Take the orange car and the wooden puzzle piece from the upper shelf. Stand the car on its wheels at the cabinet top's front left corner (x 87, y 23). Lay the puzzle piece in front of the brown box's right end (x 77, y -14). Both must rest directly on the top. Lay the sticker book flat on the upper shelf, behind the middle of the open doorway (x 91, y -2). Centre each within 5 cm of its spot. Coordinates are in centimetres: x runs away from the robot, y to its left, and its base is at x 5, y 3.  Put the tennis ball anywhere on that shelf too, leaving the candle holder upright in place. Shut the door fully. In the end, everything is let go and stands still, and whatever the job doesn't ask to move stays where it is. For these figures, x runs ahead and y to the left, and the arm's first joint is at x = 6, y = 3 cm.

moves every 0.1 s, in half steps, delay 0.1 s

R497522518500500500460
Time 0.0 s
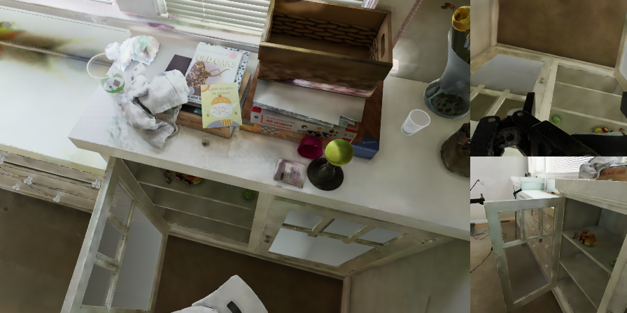C563 R493659246513599510401513507088e446601126

R495544537501498503460
R486582572503498503460
R480610598503496503467
R471630618505498504476
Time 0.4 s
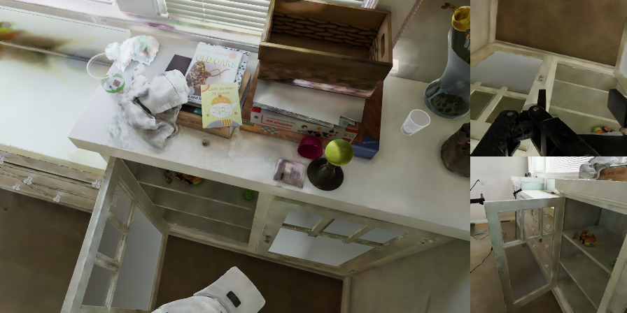C563 R492665251513598512401513506063e447599130

R467638627505498504485
R463638632507500503494
R461634636507502503500
R458632637510502502500
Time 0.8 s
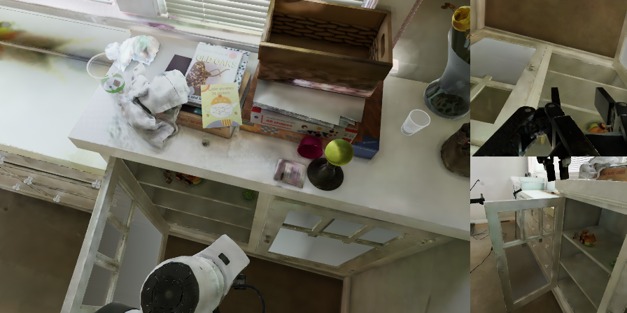C563 R488685269512598516401512504043e451593146

R455628640513504501500
R452626642517504501500
R448622645517506501500
R444618650522506501500
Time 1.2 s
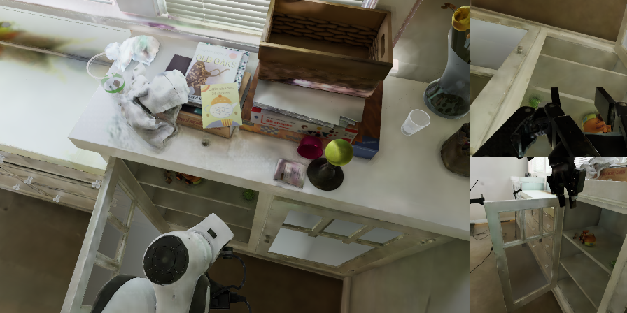C563 R480707290512596524401511505043e454591172

R444616655524508500500
R441614657527508498500
R438614658529508499500
R433610661532508501500
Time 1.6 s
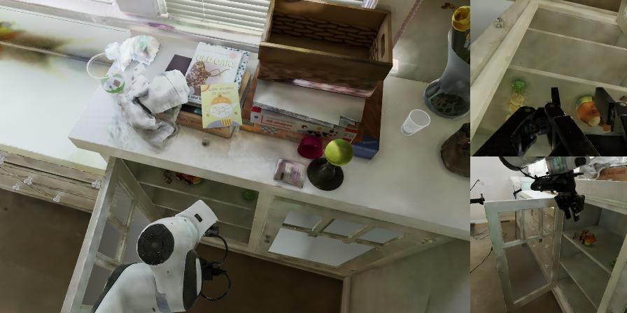C563 R472721308513593535401511509043e454595193

R434608663535508500500
R431604664538510499500
R425600668543510497500
R417592673546508494500
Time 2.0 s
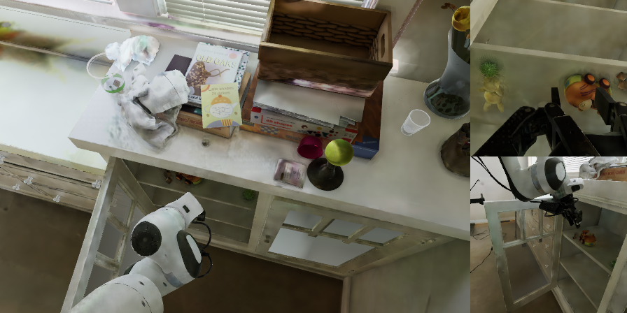C563 R461737328513586550401506516043e445608216

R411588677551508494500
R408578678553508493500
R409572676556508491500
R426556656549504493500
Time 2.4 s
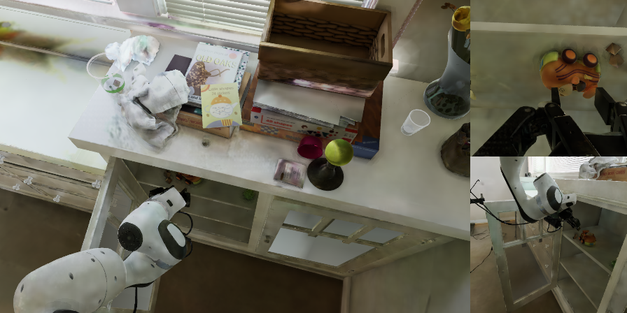C563 R448749349518572567403502524043e420632231

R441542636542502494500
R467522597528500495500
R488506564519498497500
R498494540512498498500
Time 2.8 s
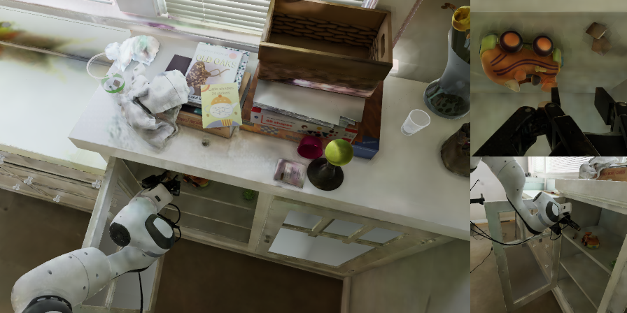C563 R440756365522559577404501526043e406657234

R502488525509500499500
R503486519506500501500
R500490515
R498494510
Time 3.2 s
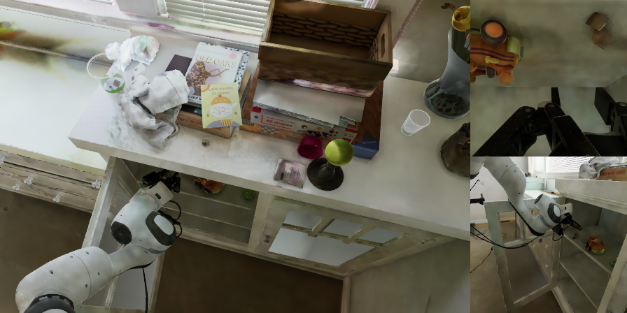C563 R440755368522556580403501526043e406661235

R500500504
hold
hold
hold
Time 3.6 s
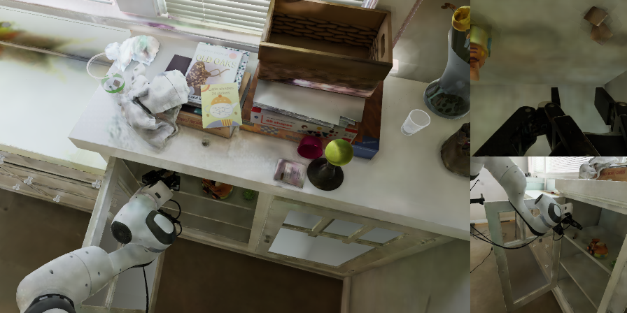C563 R439755369522556580403500526043e406662235

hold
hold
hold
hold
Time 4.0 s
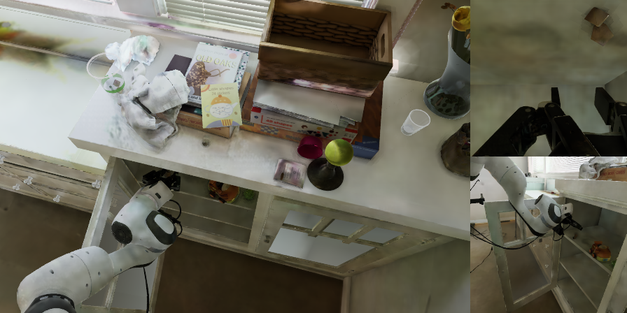C563 R440755369522555580403501526043e405662235

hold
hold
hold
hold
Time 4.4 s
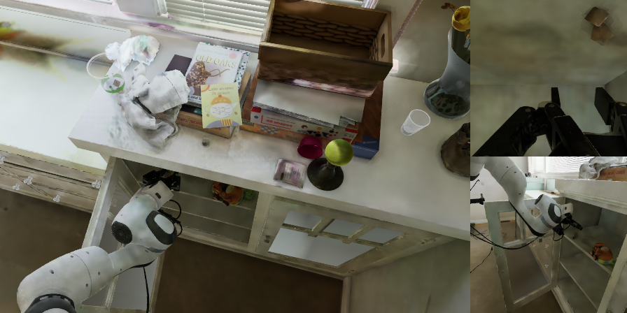C563 R440755369522555580403501526043e405662235

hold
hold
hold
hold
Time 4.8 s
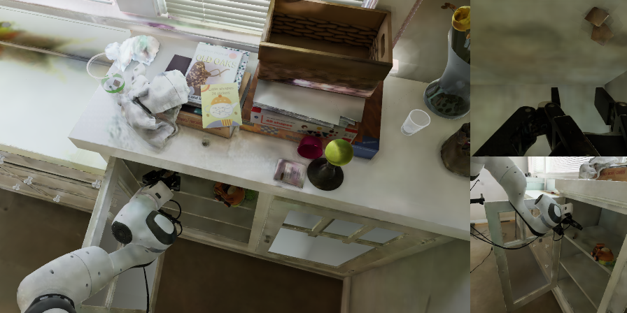C563 R440755369522555580403501526043e406662235

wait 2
R516496487497504501500
R534494476497508503500
R572490450492516503500
R599486427489524504500
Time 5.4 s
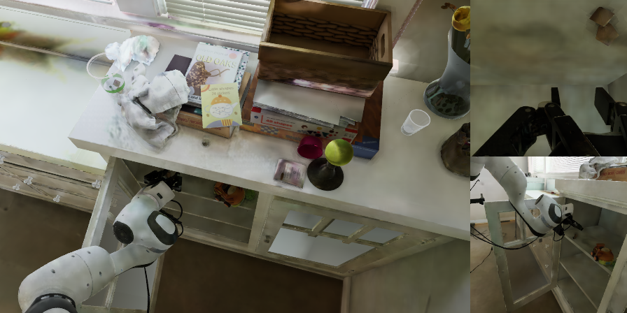C563 R442755368523556580404501528043e406661235

R619482410487532505500
R627482398485538509500
R623486396483542508500
R618490398483544510500
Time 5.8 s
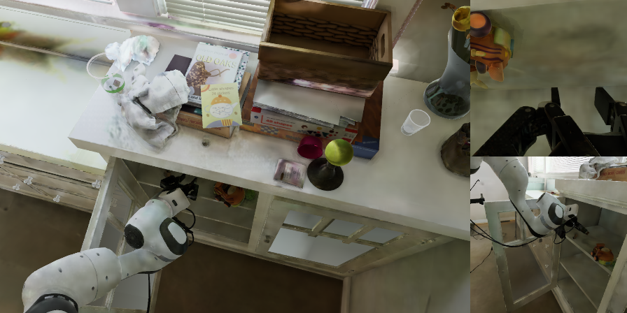C563 R460754359533559574409500541043e408656235

R596496428483536508500
R576502454486530507500
R546504474489520506500
R523504482491512505500
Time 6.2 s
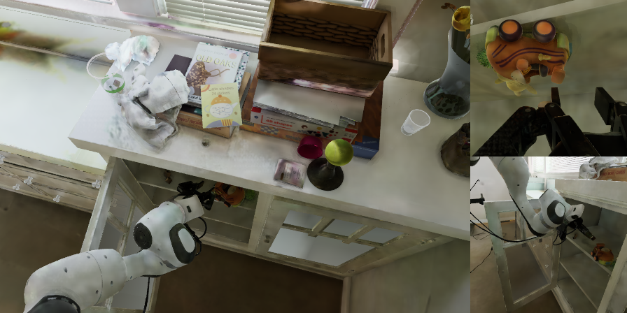C563 R476753351543563565416500555043e411650235

R504504486493508506500
R497504488494506504500
R494504489494506504500
R494504489494506504500
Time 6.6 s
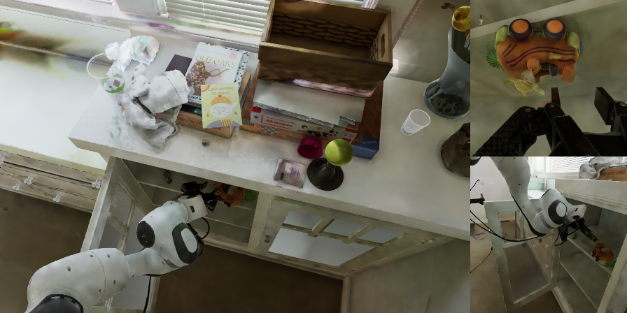C563 R478753350544564563418500557043e412649236

R495500491496504505500
R497498492
R499498493
R503502493
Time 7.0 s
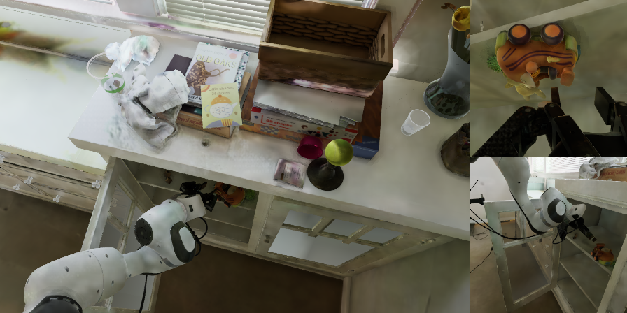C563 R477753350544566561419499559043e412648235

R505502493
R504502495
hold
hold
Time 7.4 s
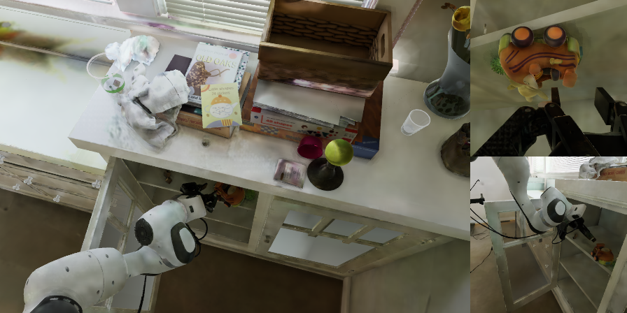C563 R478754349544566561420499559043e412647235

hold
hold
R506512516
R515528530501498503500
R523540543
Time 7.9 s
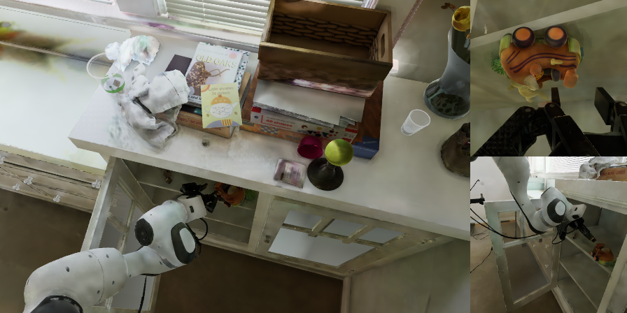C563 R478754349544567560419499559043e413647236

R531546555503498503500
R533546555
R527548553
R520548545
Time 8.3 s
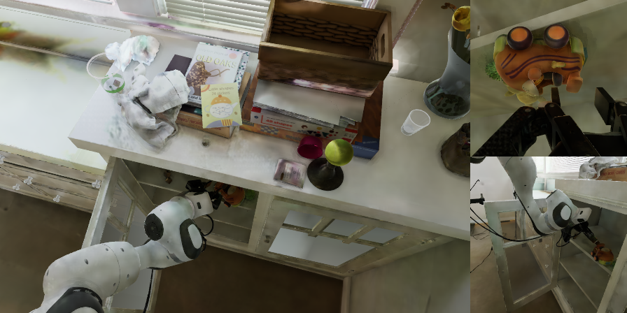C563 R482758354542567561420496560043e420650240

R513546540
R506540531
R503534523
R502528516
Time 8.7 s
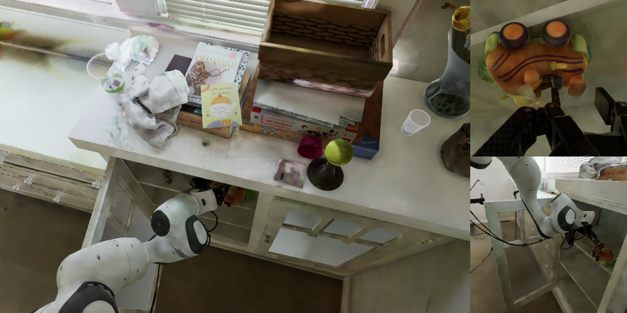C563 R484761357542567562420495559043e422654242

R502526512
R501522509
R504516506
R505508504500502500460
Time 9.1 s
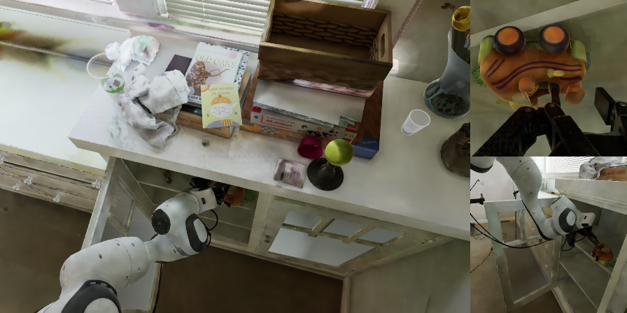C563 R483764359542567561419497558043e423656242

R504500502500502500460
R503500499499502502461
R500500496499502502470
R500502496499502502479
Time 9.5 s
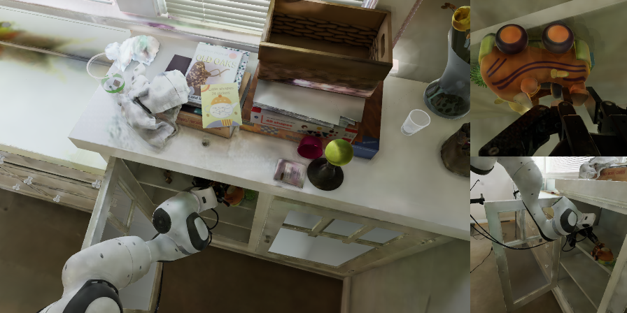C563 R484764360542567562419498558020e423658243

R501502494499502502482
R499502493499502502482
R499502493499500502482
R499502493
R499502493
R499502493
R499502493
R499502493
R499502493
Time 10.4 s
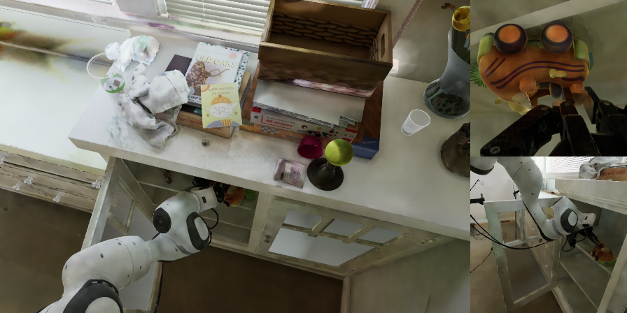C563 R484764360542567561419497558018e423658243

R498502495
R498502495
R495502496
R494502498
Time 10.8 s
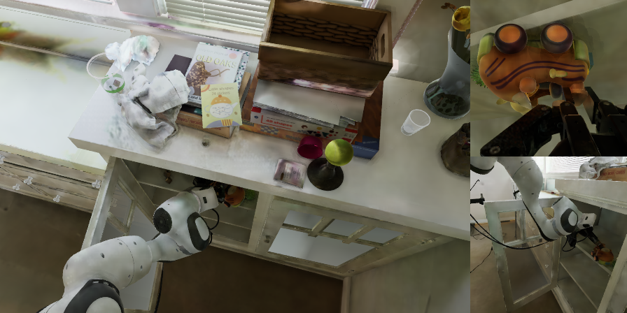C563 R485764360542567561419497559018e423657243

R494502498
R494502498
R494502498
R496502498
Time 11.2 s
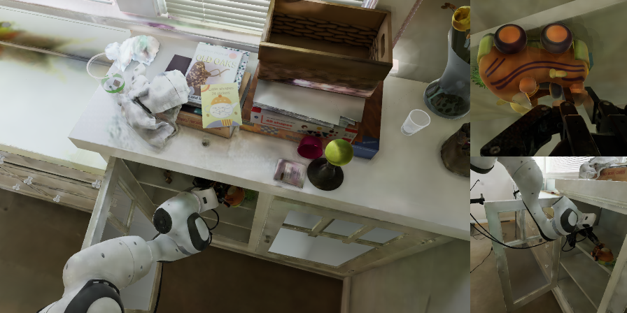C563 R484764359542567561419497559018e424656243

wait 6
R486480487498496499490
R474456476496494500490
R438428452492486503490
R410398435489478506490
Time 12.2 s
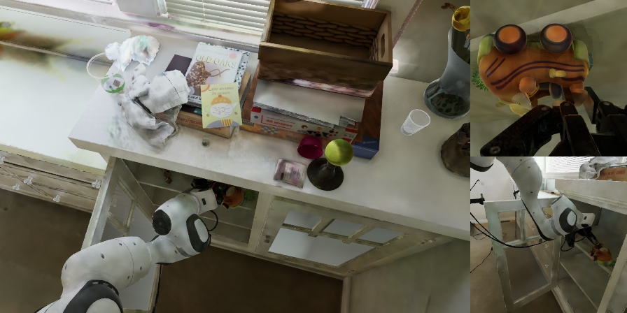C563 R482764357540569561418497557019e423653242

R390368426488472508490
R386348420485470509490
R393334419483470508490
R402332419482472507490
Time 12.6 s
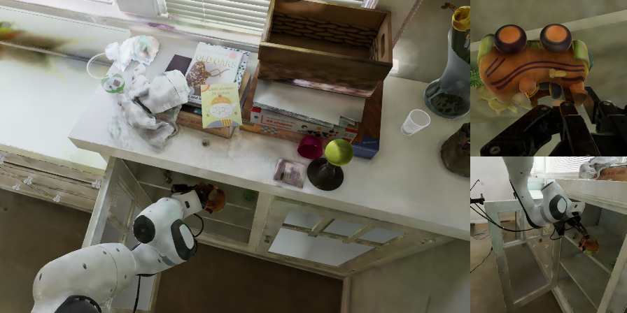C563 R464752348528574561411496545019e423634234

R413328423480474507490
R419326430481474505490
R424326439483476504490
R425328446484476502490
